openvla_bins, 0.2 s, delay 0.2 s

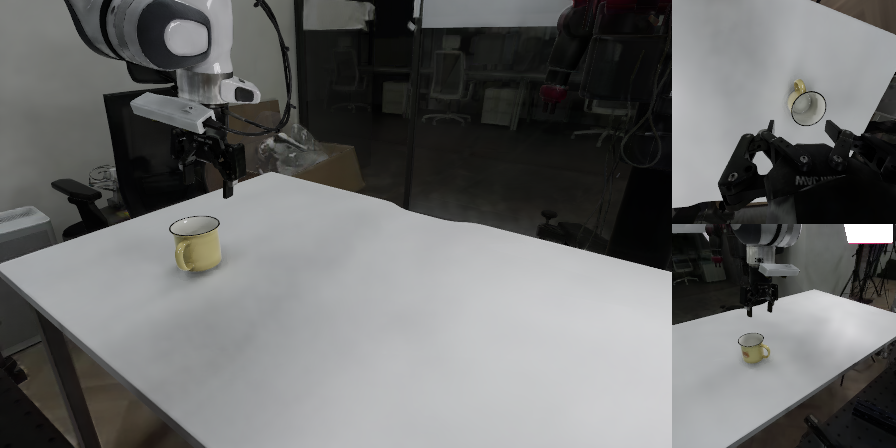R -237 -61 766, -13 87 47, -89 -31 33, 88. Camera 432, 0 -91 -42

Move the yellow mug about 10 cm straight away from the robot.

128 129 128 128 128 129 255
